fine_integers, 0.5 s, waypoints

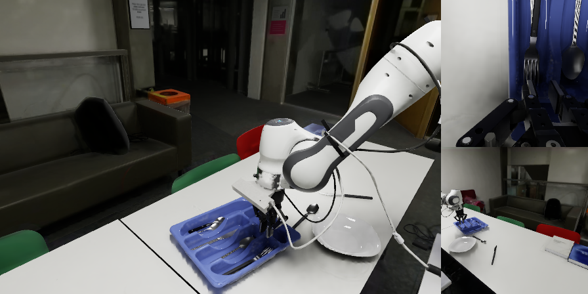R 542 196 103, -1 2 -100, 98 -20 -1, 21. Camera 205 782 668, 61 -68 -41, -73 -68 3
54190,19595,10348,-24131,-19765,-101,2066

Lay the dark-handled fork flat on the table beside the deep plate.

55586,25040,9341,-24865,-19246,109,2063
